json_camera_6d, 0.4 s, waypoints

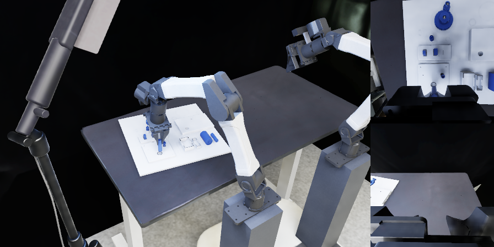R 472 -238 1446, -41 15 90, 84 -32 44, 74. L -99 71 1292, -12 63 77, 93 -20 31, 13. Camera 886, 0 -81 -58
{"right": {"position": [0.472, -0.238, 1.446], "rotation": [-0.351, -0.936, -0.009, 0.841, -0.319, 0.436], "gripper": 0.074}, "left": {"position": [-0.099, 0.071, 1.292], "rotation": [-0.348, -0.754, 0.557, 0.930, -0.201, 0.308], "gripper": 0.013}}

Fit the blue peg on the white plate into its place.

{"right": {"position": [0.472, -0.238, 1.446], "rotation": [-0.351, -0.936, -0.008, 0.841, -0.319, 0.436], "gripper": 0.074}, "left": {"position": [-0.101, 0.084, 1.299], "rotation": [-0.353, -0.754, 0.554, 0.929, -0.214, 0.301], "gripper": 0.000}}
